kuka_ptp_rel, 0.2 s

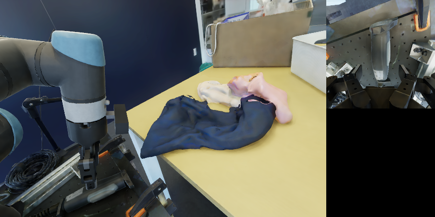R joints -211 -98 145 -117 -95 -14, 247 -17 86, -33 10 -94, -28 -96 0, 68. Camera 303 -361 362, 39 78 -49, 81 -54 -23

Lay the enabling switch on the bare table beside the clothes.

PTP_REL {A1 -0.36, A2 3.64, A3 2.62, A4 -6.32, A5 -0.19, A6 -0.30}
